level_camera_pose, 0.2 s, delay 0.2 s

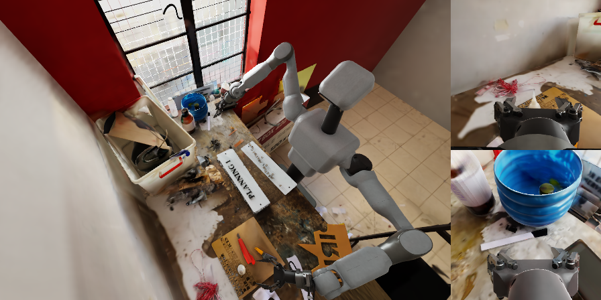R -83 1138 1024, -52 85 7, 17 3 99, 88. L 145 1044 -26, -90 42 11, 12 0 99, 88. Camera 1193, 0 86 52, 100 0 0
R479784506448585507517503599088 L536761243410542511512500599088

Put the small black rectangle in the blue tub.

R473783505447584512523500597089 L536761243410543511512500599089
